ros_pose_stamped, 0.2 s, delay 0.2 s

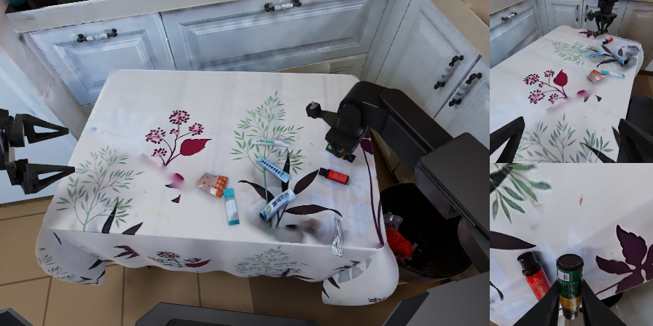R 647 -240 52, -1 0 -100, 86 -51 -1, 21. L 502 333 195, 46 -79 -42, -87 -50 0, 99. Base. Camera 208 -78 677, 52 9 -85, 11 -99 -4
right_pose: {position: {x: 0.6467, y: -0.2402, z: 0.0523}, orientation: {x: -0.870, y: -0.493, z: 0.006, w: 0.002}}
right_gripper: {position: 0.0212}
left_pose: {position: {x: 0.5018, y: 0.3331, z: 0.1951}, orientation: {x: 0.728, y: -0.421, z: 0.469, w: 0.268}}
left_gripper: {position: 0.0994}
base: {forward: 0.0000, left: 0.0000, turn_left: 0.000}

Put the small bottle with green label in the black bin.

right_pose: {position: {x: 0.6475, y: -0.2377, z: 0.0553}, orientation: {x: -0.869, y: -0.494, z: 0.003, w: 0.001}}
right_gripper: {position: 0.0000}
left_pose: {position: {x: 0.5018, y: 0.3329, z: 0.1953}, orientation: {x: 0.728, y: -0.421, z: 0.469, w: 0.268}}
